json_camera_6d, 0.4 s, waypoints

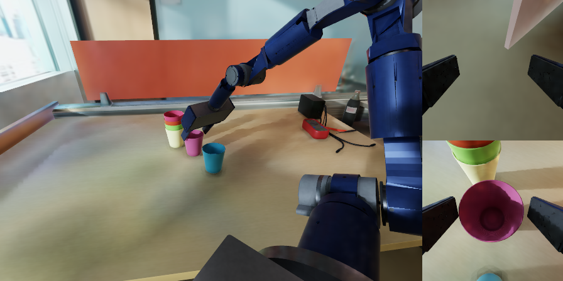R -61 -28 744, -39 44 81, 80 -28 54, 85. L -635 851 400, -59 38 71, 60 -37 70, 86. Base. Head -53 28. Camera 421, 0 -88 -47
{"right": {"position": [-0.061, -0.028, 0.744], "rotation": [-0.464, -0.853, 0.239, 0.795, -0.282, 0.536], "gripper": 0.085}, "left": {"position": [-0.635, 0.851, 0.400], "rotation": [-0.536, -0.844, 0.012, 0.603, -0.373, 0.705], "gripper": 0.086}, "base": [0.000, 0.000, 0.000], "head": [-0.917, 0.489]}

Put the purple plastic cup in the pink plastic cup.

{"right": {"position": [-0.062, -0.025, 0.749], "rotation": [-0.464, -0.853, 0.239, 0.795, -0.282, 0.537], "gripper": 0.086}, "left": {"position": [-0.635, 0.851, 0.400], "rotation": [-0.534, -0.845, 0.013, 0.604, -0.371, 0.705], "gripper": 0.086}, "base": [0.000, 0.000, 0.000], "head": [-0.917, 0.488]}
